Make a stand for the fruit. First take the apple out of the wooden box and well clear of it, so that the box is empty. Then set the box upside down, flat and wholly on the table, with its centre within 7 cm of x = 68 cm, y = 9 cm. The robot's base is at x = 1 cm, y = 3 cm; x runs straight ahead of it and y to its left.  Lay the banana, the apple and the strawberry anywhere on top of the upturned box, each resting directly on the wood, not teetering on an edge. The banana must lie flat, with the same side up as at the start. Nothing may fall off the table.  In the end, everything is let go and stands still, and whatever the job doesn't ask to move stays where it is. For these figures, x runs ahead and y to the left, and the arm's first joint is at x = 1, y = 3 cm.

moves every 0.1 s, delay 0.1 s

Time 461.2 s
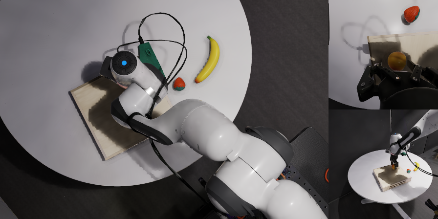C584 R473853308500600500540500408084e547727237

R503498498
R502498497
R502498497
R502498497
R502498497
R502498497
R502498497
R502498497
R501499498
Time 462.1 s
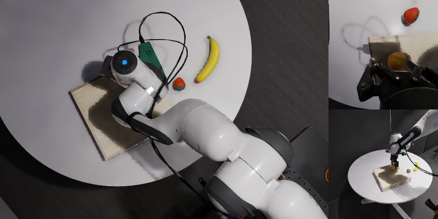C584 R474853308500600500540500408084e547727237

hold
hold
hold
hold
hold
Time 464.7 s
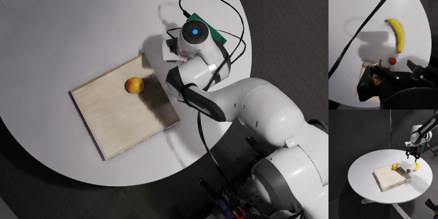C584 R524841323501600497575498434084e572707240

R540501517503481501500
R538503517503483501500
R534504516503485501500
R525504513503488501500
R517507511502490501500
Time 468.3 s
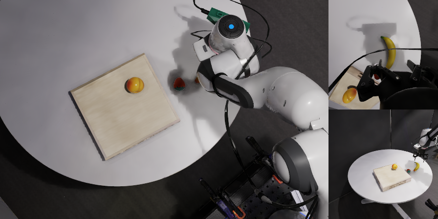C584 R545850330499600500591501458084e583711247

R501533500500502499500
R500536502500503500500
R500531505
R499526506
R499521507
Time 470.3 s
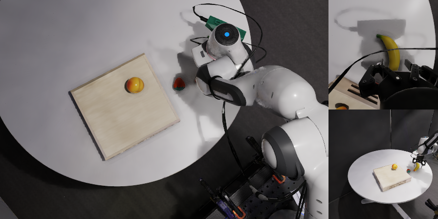C584 R545868330500600500590500455063e581723253

R501500500500500500460
R501500500500500500460
R501500499500500500460
R500500499500500500464
R500500498500500500467
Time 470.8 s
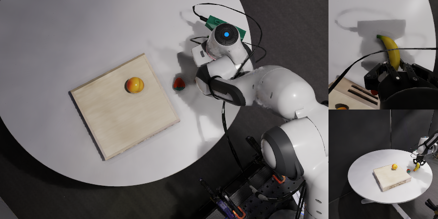C584 R545868330500600500589500455033e580723253

R500500498500500500467
R500500498500500500467
hold
hold
hold
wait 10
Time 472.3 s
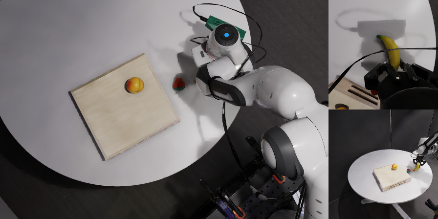C584 R545868330500600501589500455033e580722253

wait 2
R501493499
R501487499
R501468499
R500449500
R498428500499499500490
R496415497499497500490
R485416488498493500490
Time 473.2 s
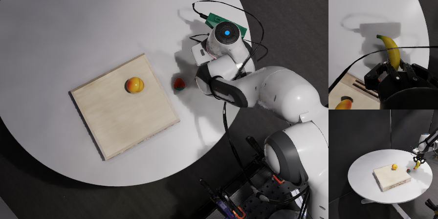C584 R544856331500600502590500456033e581715249

R474422479498490500490
R466444473498488500490
R462463472498487500490
R462478473498487500490
R475487482498489499490
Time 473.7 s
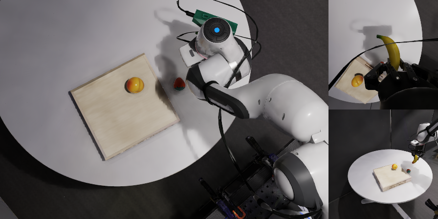C584 R530837323500600501594501466033e580704240

R475490485499489499490
R473490486499488499490
R466490484499487500490
R473490488499489500490
R470490487499489500490
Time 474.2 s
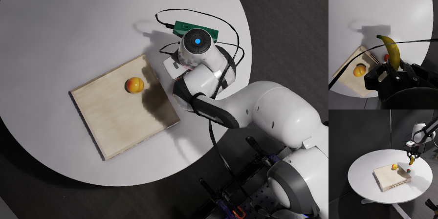C584 R518837316499600501597501476033e577703238

R469491487499488499490
R463491485499487499490
R471492490499489499490
R468492491499489499490
R465492492499488500490
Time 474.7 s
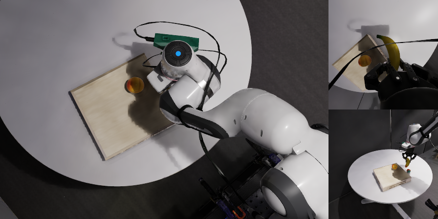C584 R507836308500600501599500487033e573703237

R459493491499487500490
R467494496499489500490
R465495495499489500490
R463495495499489499490
R457495492499488499490
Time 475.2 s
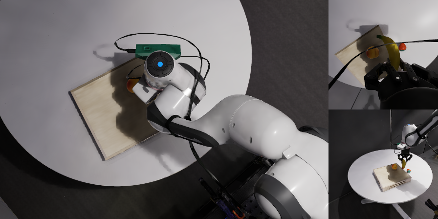C584 R495836302500600501600500498033e568704235

R465495496499490500490
R462496495499490500490
R462496494499489500490
R457495492499488499490
R465495496499491499490
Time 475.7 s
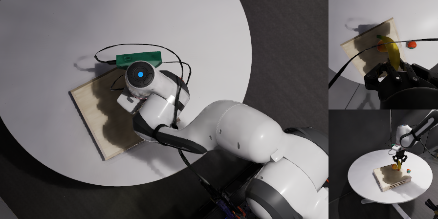C584 R482836295500600501600500509033e563707235

R462496495499491500490
R460497495499491500490
R456497492499491500490
R464497496499492499490
R464504496499494499490
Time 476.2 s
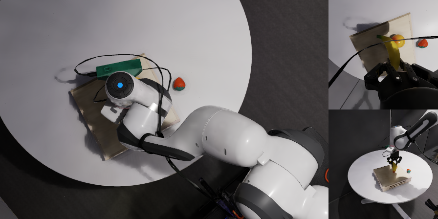C584 R469836289500600501598500518033e557711234

R463511496499495499490
R462517496499496500490
R466524498499497500490
R473527502
R480526507
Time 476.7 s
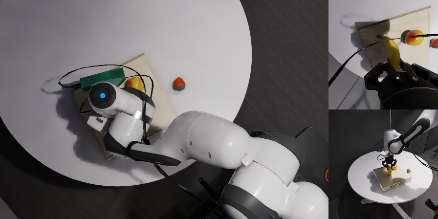C584 R459843283500600500597500524033e551718234

R485520511
R488516514
R489512514
R489509514
R490508514
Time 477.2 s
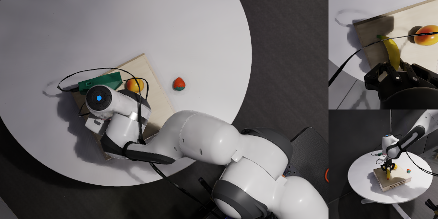C584 R458851282501600498597499524033e548724236

R490507514
R490505514
R490505513
R490505513
R491503513
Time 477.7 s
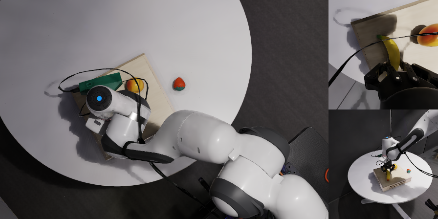C584 R458854282501600498597500524033e547727236

R491501514
R491500514
R491500513
R492500513
R492500513502501501540
R492500512501501501540
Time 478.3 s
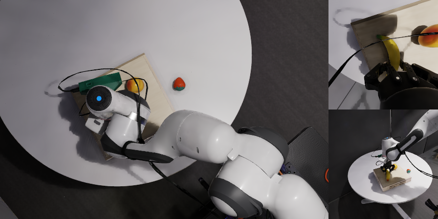C584 R457855283501600499597500523033e547728237

R494500508501500501540
R497500504500500500540
R499499501500500500535
R501499499500499499527
R502498499499499499518
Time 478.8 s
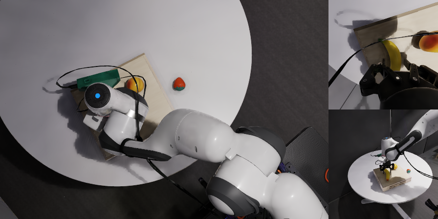C584 R455855286499600500597501523074e546730237

R503498498499499499510
R503499499
R503499499
R503499499
R502499499
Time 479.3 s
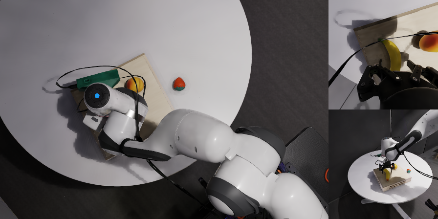C584 R455855286500600500597500523084e546730237

R501499499
hold
hold
hold
hold
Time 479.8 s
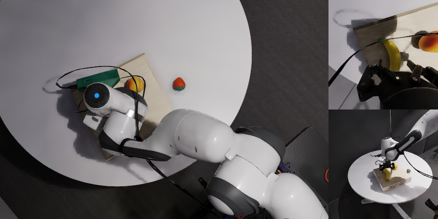C584 R455855286500600500597500523084e546729237

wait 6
R500499498
R500499498
hold
hold
hold
hold
R501494499
R501488499
R505471501
R510456503
R525452509501506500500
R540453513501511499500
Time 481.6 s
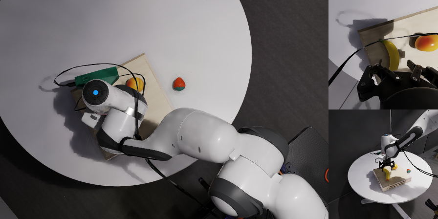C584 R456846287499600499597501522084e549725237

R549468514500518499500
R552481513500524499500
R549492511501528499500
R544498510502530499500
R538500511503530500500
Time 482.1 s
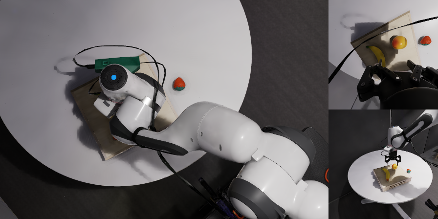C584 R472837293501600497600499498084e557713236

R534500511503531500500
R533499512503531501500
R532499513503531501500
R531498513503531501500
R531498514504531501500
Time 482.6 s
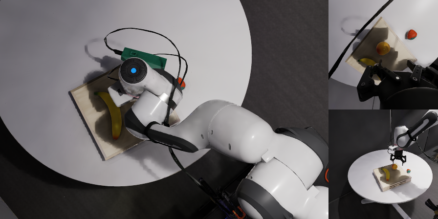C584 R484838297501600497593498463084e561709235

R530498513504531501500
R530498513504531501500
R530498513503531501500
R530498514503531501500
R531498515503531501500
